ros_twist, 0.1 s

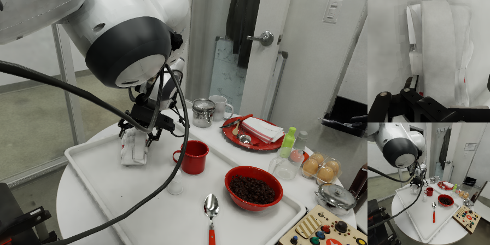R 575 277 44, -32 24 -92, -66 64 40, 84. Camera 140 -341 559, 65 58 -50, 69 -72 6

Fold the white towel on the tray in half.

twist: {linear: {x: -0.011, y: 0.009, z: 0.019}, angular: {x: 0.00, y: 0.01, z: -0.04}}
gripper: {position: 0.084}
